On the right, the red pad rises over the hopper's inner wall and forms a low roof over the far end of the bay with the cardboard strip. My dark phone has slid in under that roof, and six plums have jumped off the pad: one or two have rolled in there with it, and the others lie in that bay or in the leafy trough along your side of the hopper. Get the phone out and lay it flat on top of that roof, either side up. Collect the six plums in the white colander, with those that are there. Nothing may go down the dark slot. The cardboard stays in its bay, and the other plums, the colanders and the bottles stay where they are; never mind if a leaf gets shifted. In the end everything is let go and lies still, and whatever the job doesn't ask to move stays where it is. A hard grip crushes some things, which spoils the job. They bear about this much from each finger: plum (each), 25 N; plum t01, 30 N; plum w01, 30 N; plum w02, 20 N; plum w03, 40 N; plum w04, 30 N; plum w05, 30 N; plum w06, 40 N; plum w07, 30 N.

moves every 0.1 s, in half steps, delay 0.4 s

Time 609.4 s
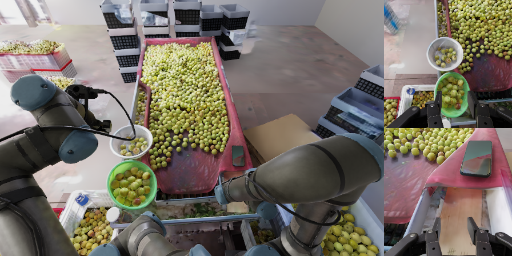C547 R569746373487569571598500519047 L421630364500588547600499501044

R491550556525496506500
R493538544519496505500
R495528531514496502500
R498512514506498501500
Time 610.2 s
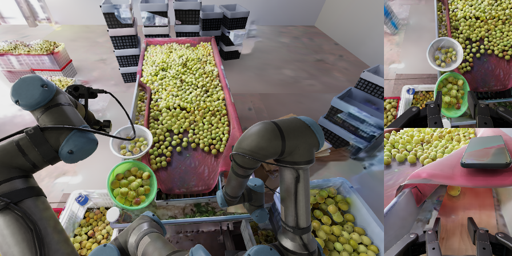C547 R567764389480551584597500523047 L421630364500588547600499501044

hold
R498498502
R499498504
R499500506
R499500506
R499502504
R499502504
R499502504
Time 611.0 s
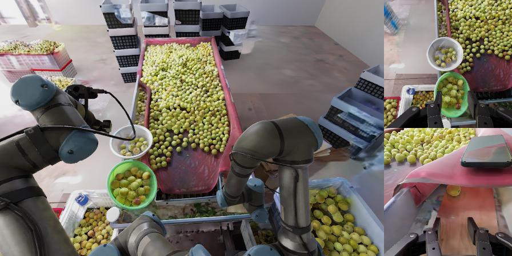C547 R567764390480550584597500523047 L421630364500588547600499501044

R499502504
R499502504
R499502506
R499502504
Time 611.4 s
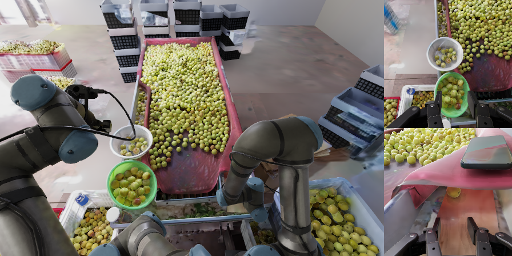C547 R567764391480550584597500523047 L421630364500588547600499501044

hold
R500502502
R501502504502500500500
R499502506
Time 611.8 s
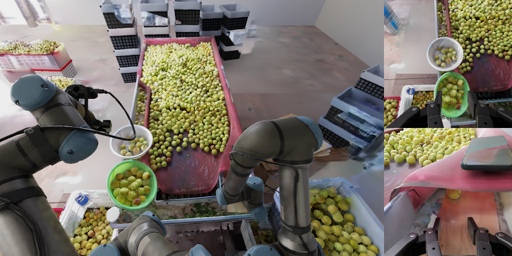C547 R566764392480550584597500523047 L421630364500588547600499501044

R499502504
R499504504
R499504504
R499502504
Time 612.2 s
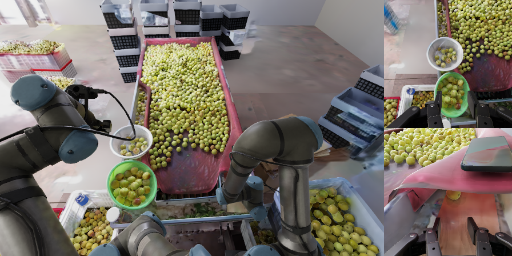C547 R566764393480550584597500523047 L421630364500588547600499501044

R499502504
hold
R499502504500498500500
R500502502
